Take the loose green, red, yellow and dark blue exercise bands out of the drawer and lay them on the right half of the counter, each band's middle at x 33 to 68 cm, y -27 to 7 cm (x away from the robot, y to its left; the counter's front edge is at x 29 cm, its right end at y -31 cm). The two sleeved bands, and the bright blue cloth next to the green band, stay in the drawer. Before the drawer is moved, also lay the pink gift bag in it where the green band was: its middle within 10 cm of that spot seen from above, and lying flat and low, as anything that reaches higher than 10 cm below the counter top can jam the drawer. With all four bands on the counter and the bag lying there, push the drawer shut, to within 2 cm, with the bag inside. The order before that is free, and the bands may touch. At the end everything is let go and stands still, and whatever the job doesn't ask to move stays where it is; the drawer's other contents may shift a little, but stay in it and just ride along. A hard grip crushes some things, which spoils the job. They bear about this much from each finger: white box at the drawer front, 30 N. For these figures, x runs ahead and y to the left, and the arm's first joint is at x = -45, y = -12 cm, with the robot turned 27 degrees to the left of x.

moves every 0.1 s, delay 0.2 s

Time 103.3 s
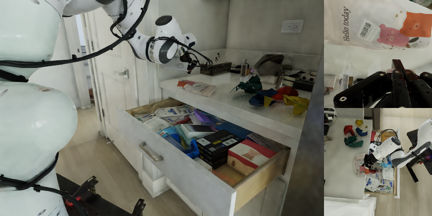C522 R538553506538571560416499555000e455474378

R502498507501497498500
R503497506
R503498505
R502499503
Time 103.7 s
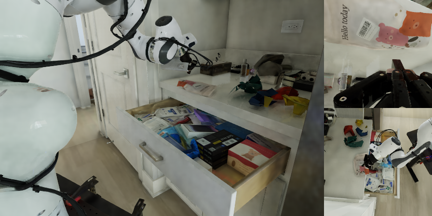C522 R538553507538570561415499553000e456475378

R501500502
hold
hold
hold
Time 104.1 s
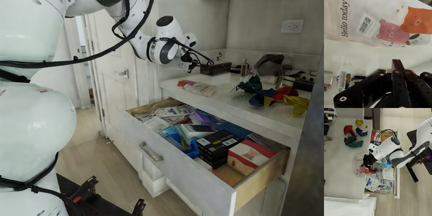C522 R538553508538569561415500553000e456475378

hold
hold
R507502512
R515504525
R516506528
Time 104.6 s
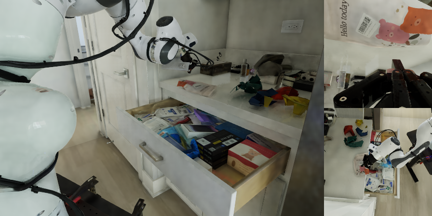C522 R538552508538569562415500552000e457477379

R520510535
R522511540
R520510537
R521509541
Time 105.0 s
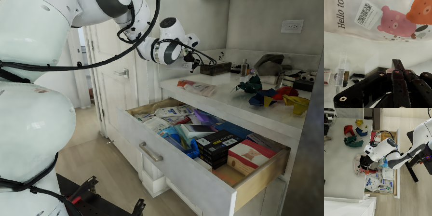C522 R543554516538569562414501552000e460484383

R522509544
R519507540
R514510530
R507513520
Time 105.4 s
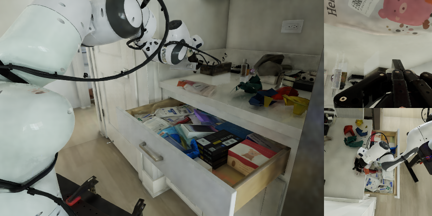C522 R550556525537570561414501552000e464496389

R501522512
R497529508
R496534505
R496536505
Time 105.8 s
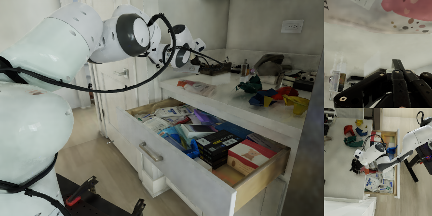C522 R552562529538569561414501552000e468507391

R497524505
R497512505
R492501499
R486495493
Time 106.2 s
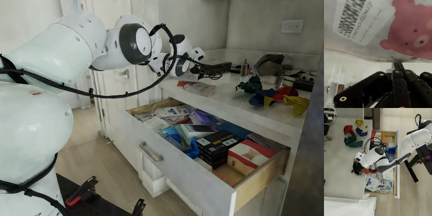C522 R552572529538570561414501552000e468511392

R480495485
R475496478
R472496473498501502500
R471496469497501502500
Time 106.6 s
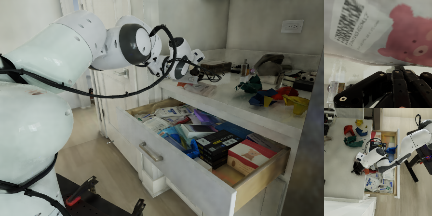C522 R551572528539567563415501552000e467508392

R471497465497500503500
R472497463497500503500
R477498468497500502500
R481497475497500502500
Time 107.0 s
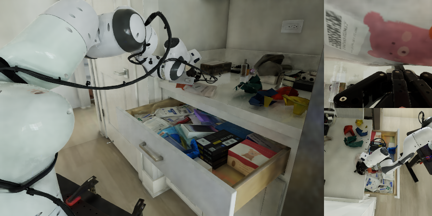C522 R546571523539567563415500553000e464500391

R484498481497500502500
R487498486498500502500
R490480489
R491462492
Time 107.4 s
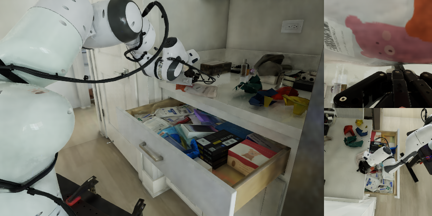C522 R544571519539568562415500553000e462494388

R492449494
R493445493496500502500
R487464487490501497514
R481484483485503492506
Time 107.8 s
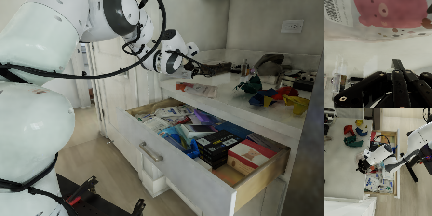C522 R543555520540567563415501552001e459489387

R475501480482505488510
R472510479480507486500
R474511479480508485512
R479508479481508484507
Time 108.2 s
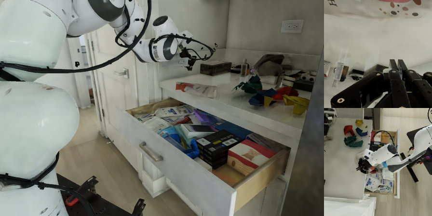C522 R537552518548570553416518551013e450485387

R482506480482508483511
R485505480482508482506
R485503480482508481511
R485502481482508481506
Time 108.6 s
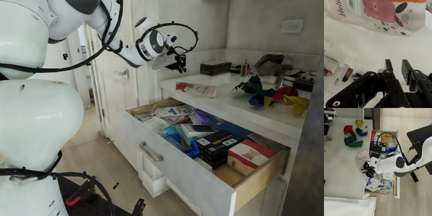C522 R529554514561570537423542548026e435486389

R484500482483508481511
R484498483483508480506
R485496485483508479511
R484494487484508479506
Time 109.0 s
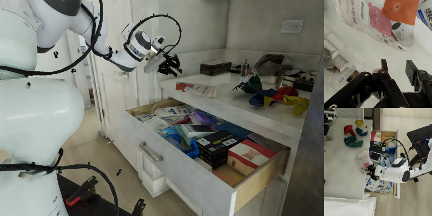C522 R522556509574564522434563541039e424491391

R484493488484507479511
R484493489484507478506
R486494490484507478511
R488495491485507477506
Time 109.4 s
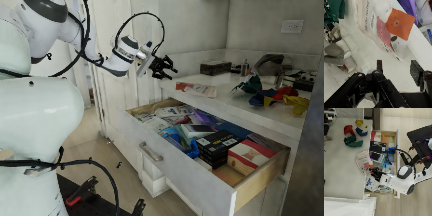C522 R516557504585552507448581529051e415497392

R491503492485506477513
R493510492485506478508
R496507495490505483506
R500508497493504486509
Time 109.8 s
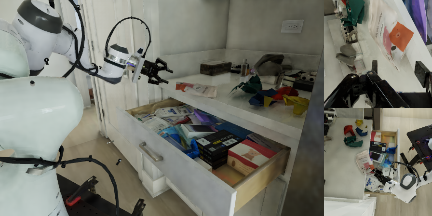C522 R512560501593536496465593514066e410506394

R503505499495503488509
R505503499496503490507
R505502500497503491500
R505501501498503492500
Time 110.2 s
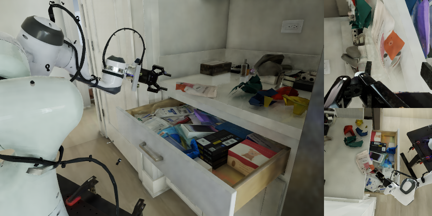C522 R512566499596525491475597506075e409515396

R504500501499502493500
R503500502499502493500
R502499501500502494500
R501499501500503494500
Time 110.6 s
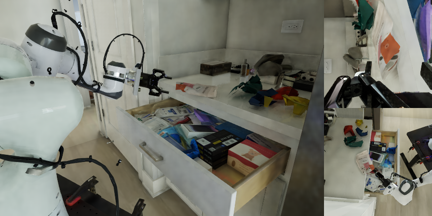C522 R514569498597520490480598502075e410519397

R501497501501502495500
R500495502501502495500
R500493502502502496500
R500492502502502497500
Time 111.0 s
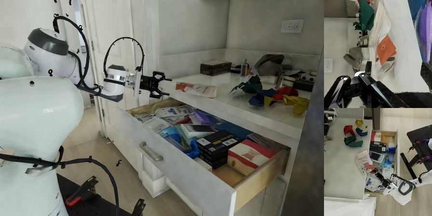C522 R514571498598518489482598500075e411522397

R500491502503502497500
R500491502503502497500
R500493502502502498500
R500496502
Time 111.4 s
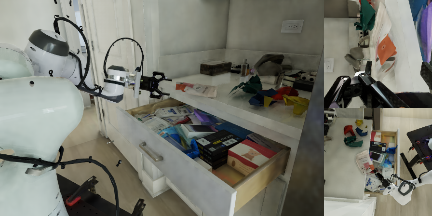C522 R514570498598516488484599501075e411523397

hold
hold
hold
hold
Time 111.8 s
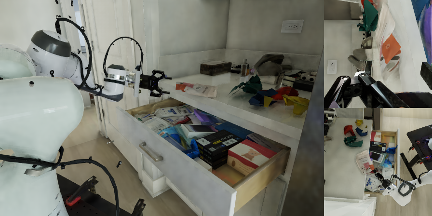C522 R514569499598515487485599502075e412523398

hold
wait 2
R512501499500501500500
R523503499500503500500
R523503499
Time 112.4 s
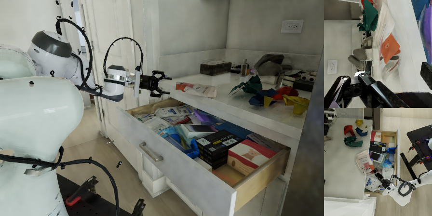C522 R515569498598515487485599502075e414524398

R526505501
R523506501
R520507502
R513506503
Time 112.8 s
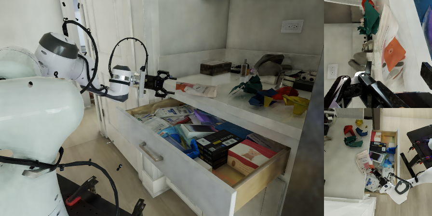C522 R522569497598514484486599503075e418525399

R511505504
R509505504
R509505504
R510505504e511497502
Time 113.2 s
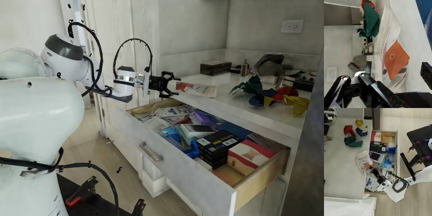C522 R526570497598514483486599503075e421526400

R511505505e512497502
R511507505
R509506504501499503500
R505505505501499504500
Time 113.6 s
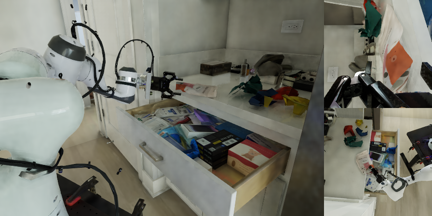C522 R529571496598512483488599502075e423527400

R502504505501498503500
R499504504501498503460
R498504504501498503460
R498505504501498503460
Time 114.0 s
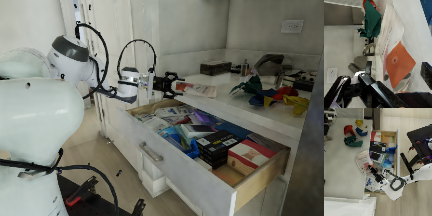C522 R531571497598512483488599502072e424527401

R498505503500498503460
R499504502500499503460
R500502501500499503460
R501500500500500502465
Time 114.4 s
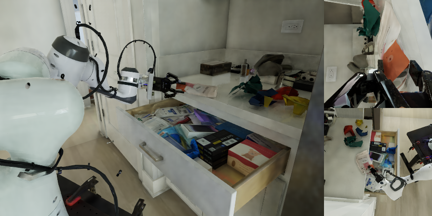C522 R530572497598513484487599502035e424527401

R502499499500500502466
R501500498500500501466
R501501498
R500502498
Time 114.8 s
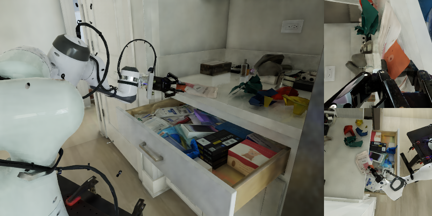C522 R531571498598515485485599503034e425526401

R499502498
R499502498
R499501498
R498501499
R498501499
R499501499
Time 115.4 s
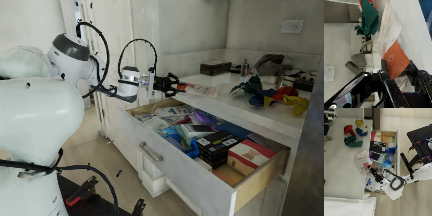C522 R531571498598515485485599503034e424525400

hold
hold
R496490497
R492479494
R482466488
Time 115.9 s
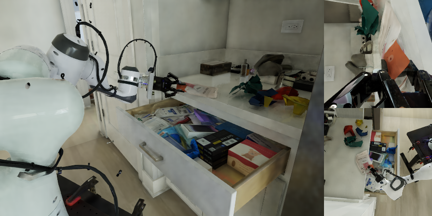C522 R530571497598515485485599503033e422523400

R473454482
R478460484
R487471487
R498483491
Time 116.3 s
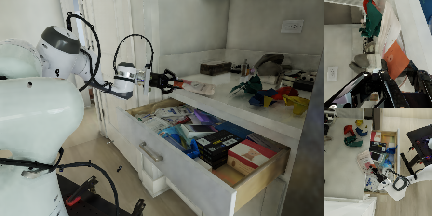C522 R524563495598516485485599504033e417519399

R506489495
R508491499
R504493502
R500495505
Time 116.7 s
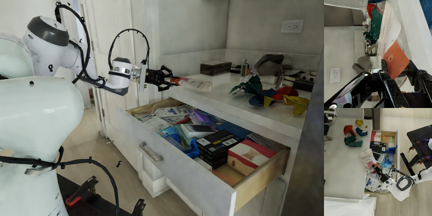C522 R524560491597516484485599503033e413514397

R498497505
R498498505
R498498504
R498499504
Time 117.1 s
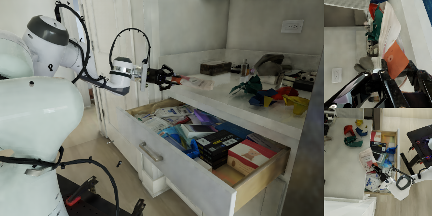C522 R524560492598515484485599503033e413513397

R499499502
hold
hold
R502501499
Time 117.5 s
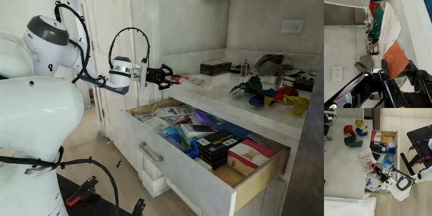C522 R523559493598515485485599503033e413513397

R501501499
hold
hold
hold
R499502500
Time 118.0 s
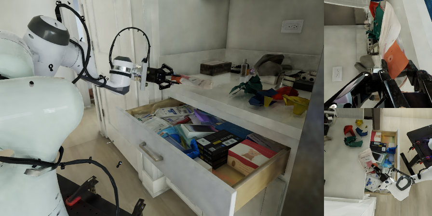C522 R524559493598515485485599503033e413513397

R499502500
hold
hold
hold
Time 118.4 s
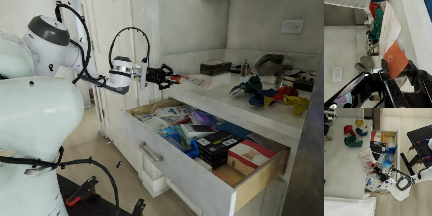C522 R523559493598515485485599503033e413514397

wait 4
R490501488499503504490
R480503477498505509490
R470505467497507513490
R472504469497506513490
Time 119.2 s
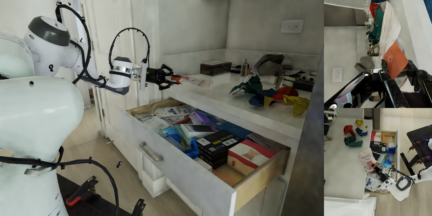C522 R523559491597515483485599502033e412513396

R468505463497507516490
R467508458497508518490
R465510452497509520490
R472509461498507516490
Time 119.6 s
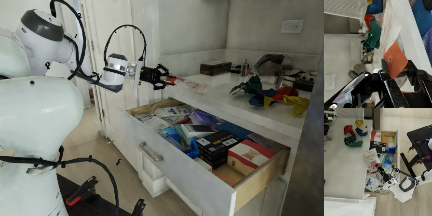C522 R515560485594523476476597500032e409508394

R472511458498507517490
R472515455497508518490
R470517450496509519490
R470519448496509520490
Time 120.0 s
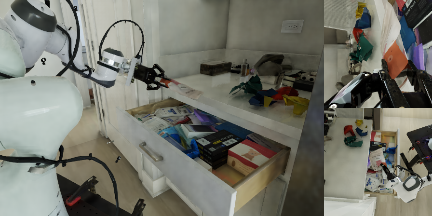C522 R508561476589534468464593499032e407500391

R470521446497509521490
R471521446497509521490e506456477
R472525445497509521490
R473527446497510521490
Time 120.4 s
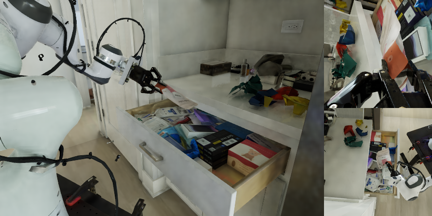C522 R502565464579545459450587499032e407493387

R476527451497509520490
R483533460499506515490
R490537469500504510490
R494539475501502507490
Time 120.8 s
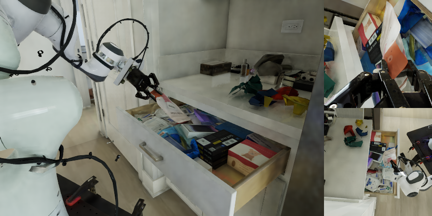C522 R497573452567555450437578500032e409487385

R496532483502501505490
R497529487503501503490
R498526490503501502490
R499526491504502502490
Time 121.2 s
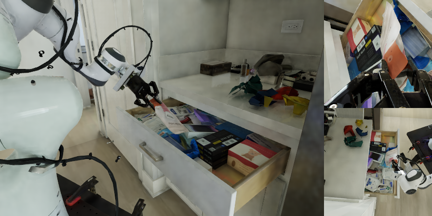C522 R496580448565556449434575499032e409486385

R500525491504502501490
R501523492504502501490
R501521492504502500490
R501520492504502500490
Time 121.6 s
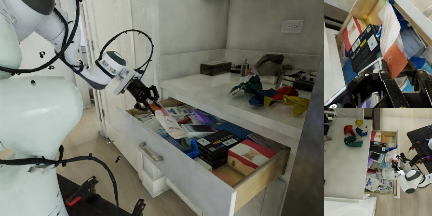C522 R496584448565557449433575499032e410487385

R500520492503502500490
R500520492503502500490
R500517493504502500490e502499500
R500514494504502500490e502497499
